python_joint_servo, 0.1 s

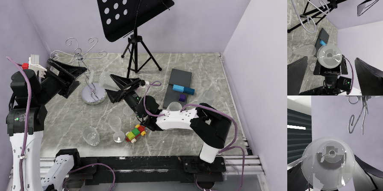R joints 60 100 51 66 20 108, 266 118 343, 73 60 32, -3 49 -87, 68. L joints 3 48 73 -42 26 -57, 240 225 412, 89 -37 -26, 4 -49 87, 89. Camera -180 5 966, 52 -3 -85, -2 -100 2
right.servo_j([1.045, 1.748, 0.896, 1.159, 0.343, 1.885])
right.gripper.move(0.068)
left.servo_j([0.059, 0.837, 1.271, -0.736, 0.453, -0.996])
left.gripper.move(0.089)

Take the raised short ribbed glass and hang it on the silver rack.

right.gripper.move(0.049)
left.servo_j([0.033, 0.840, 1.257, -0.721, 0.429, -1.007])
left.gripper.move(0.090)
